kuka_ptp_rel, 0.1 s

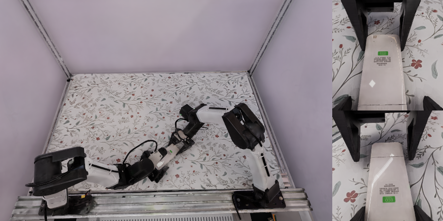R joints 35 132 85 -48 -56 -97, 235 -56 19, -52 65 -56, 77 64 1, 54. L joints -73 109 37 32 -18 -14, 172 10 22, 51 -62 -60, -78 -63 -2, 83. Camera -116 -2 889, 55 -2 -83, -3 -100 1

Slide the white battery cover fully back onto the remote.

R: PTP_REL {A1 0.05, A2 0.03, A3 0.08, A4 -0.01, A5 0.00, A6 0.03}
R: GRIP(13.6)
L: PTP_REL {A1 -0.23, A2 -1.20, A3 -0.77, A4 -0.60, A5 -0.15, A6 -0.14}
L: GRIP(84.5)
